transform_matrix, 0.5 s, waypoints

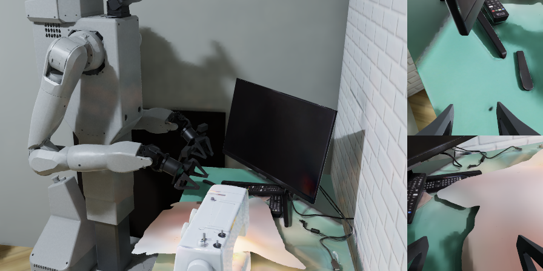R 500 -182 118, 94 3 -35, -1 -99 -10, 89. L 411 154 79, 79 -30 -53, -38 -92 -4, 43. Camera 1042 -1661 871, -32 88 -34, 94 34 0
right matrix: 0.349 -0.005 0.937 0.500 -0.095 -0.995 0.030 -0.182 0.932 -0.100 -0.348 0.118; gripper: 0.089
left matrix: 0.483 -0.380 0.789 0.411 -0.231 -0.924 -0.304 0.154 0.845 -0.035 -0.534 0.079; gripper: 0.043

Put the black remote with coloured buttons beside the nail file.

right matrix: 0.472 0.029 0.881 0.579 -0.106 -0.990 0.089 -0.015 0.875 -0.135 -0.465 0.088
left gripper: 0.044
